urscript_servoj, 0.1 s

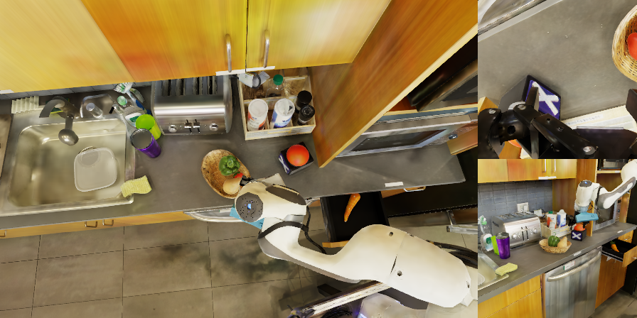R joints 6 21 31 -103 -40 118 96, 588 284 151, 27 -30 -92, 67 74 -4, 87. Camera 435 425 1095, 28 -9 -96, -33 -95 -1
servoj([0.1001, 0.3589, 0.5407, -1.8002, -0.6914, 2.0619, 1.6780])
rq_move(0)

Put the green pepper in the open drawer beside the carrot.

servoj([0.1600, 0.4603, 0.5277, -1.6549, -0.7251, 2.0058, 1.6916])
